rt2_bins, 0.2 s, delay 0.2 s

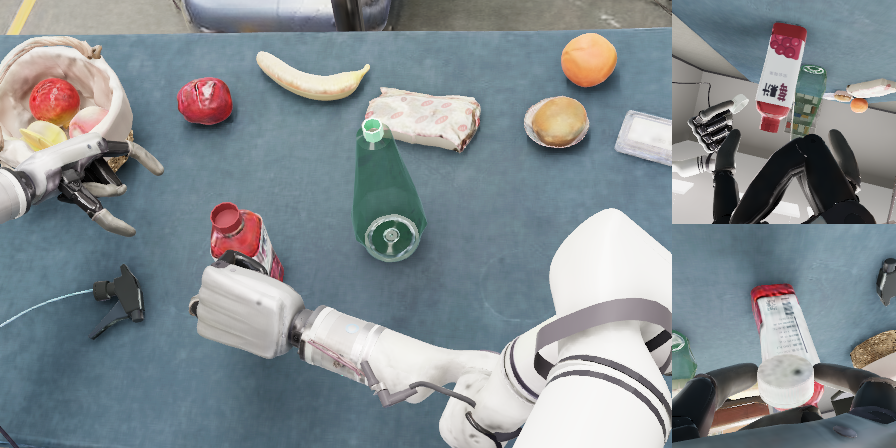R 337 44 146, 58 25 -77, -12 97 23, 38, tips -7 96 119, -21 126 147, -25 71 85, -41 83 72, -57 78 64. L 445 185 168, -10 -95 -29, 97 -3 -22, 91, tips 36 72 132, 54 154 138, 39 76 68, 54 84 58, 67 81 46. Camera -5 -202 885, 50 17 -85, 9 -99 -14

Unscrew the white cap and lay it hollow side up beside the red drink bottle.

0 131 129 107 115 108 135 255 128 128 128 128 128 128 128 128 128 128 128 128 128 128 128 128 128 128 128 128 128 15 128 128 128 128 128 128 128 128 128 128 128 128 128 128 128
